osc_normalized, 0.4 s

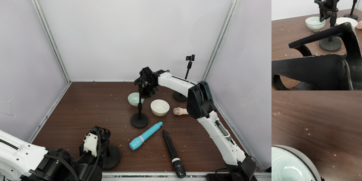R 480 -44 59, 32 29 -90, 25 -95 -21, 7. L 112 133 145, 88 -37 -30, -38 -92 -1, 25. Camera -172 6 645, 78 0 -63, 0 -100 0

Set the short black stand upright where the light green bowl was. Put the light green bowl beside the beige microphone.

[-0.001, 0.001, 0.069, -0.002, -0.006, -0.005, 1.00, -0.001, 0.001, 0.112, 0.016, -0.003, 0.003, 1.00]
